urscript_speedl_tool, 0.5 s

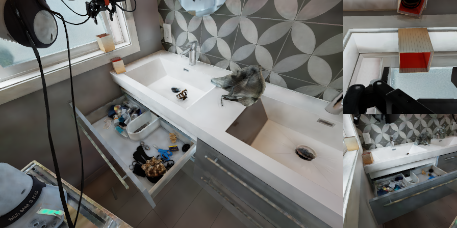R -384 158 922, -29 90 31, -72 1 -69, 87. Camera 447, -4 69 72, 100 6 0

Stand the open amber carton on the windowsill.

speedl(in_tool([-0.001, 0.000, 0.000, 0.00, 0.00, 0.00]), a=5)
rq_move(1)
